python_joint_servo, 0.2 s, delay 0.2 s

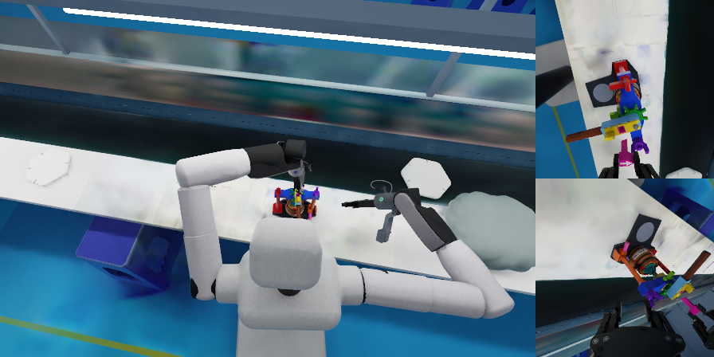R joints 78 98 -85 -119 -67 -57 -5, 339 -250 244, 29 57 -77, -31 82 49, 34. L joints -122 8 118 -85 111 -41 53, 383 -63 293, -2 -22 -97, 98 -22 3, 22. Camera -113 34 1297, 47 3 -88, 2 -100 -2
right.servo_j([1.363, 1.712, -1.479, -2.072, -1.178, -0.995, -0.092])
right.gripper.move(0.034)
left.servo_j([-2.135, 0.141, 2.055, -1.480, 1.938, -0.720, 0.924])
left.gripper.move(0.022)

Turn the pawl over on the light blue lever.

right.gripper.move(0.033)
left.servo_j([-2.130, 0.061, 2.100, -1.355, 2.252, -0.137, 1.226])
left.gripper.move(0.000)
